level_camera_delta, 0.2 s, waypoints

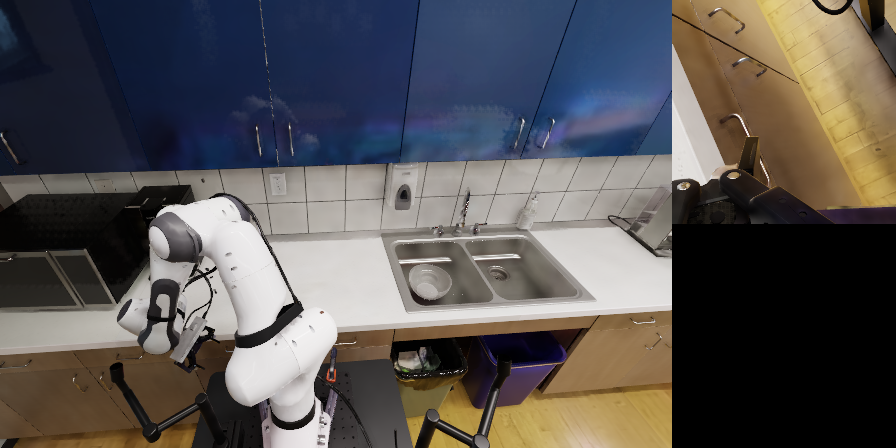R -437 1003 638, 49 86 14, -35 34 -88, 87. Camera 1219, 0 57 82, 100 0 0

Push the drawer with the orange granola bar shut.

R498501500498500501499
